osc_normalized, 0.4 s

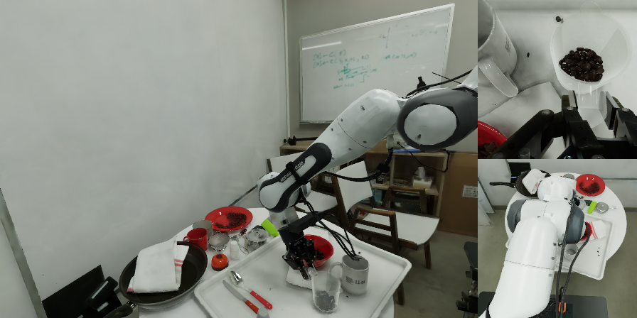R 571 -65 80, -53 19 -83, 34 94 0, 27. Camera 385 552 639, 55 -79 -26, -83 -55 -7

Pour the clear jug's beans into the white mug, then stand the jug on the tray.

[0.049, 0.101, 0.293, -0.021, -0.070, 0.210, 0.99]
